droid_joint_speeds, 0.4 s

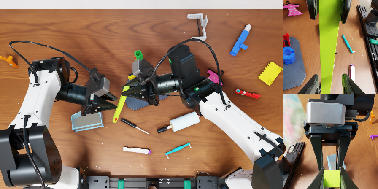R joints 33 91 61 -2 -60 -16, 269 84 258, -9 96 -27, 98 4 -20, 14. L joints 5 96 68 -83 60 96, 251 128 201, -8 -88 -47, -97 -5 25, 25. Camera 29 36 909, 33 0 -94, 0 -100 0

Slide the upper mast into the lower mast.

[0.00, -0.01, 0.01, -0.02, 0.01, 0.00, 1.00, 0.12, 0.07, 0.13, -0.23, -0.04, 0.23, 0.73]
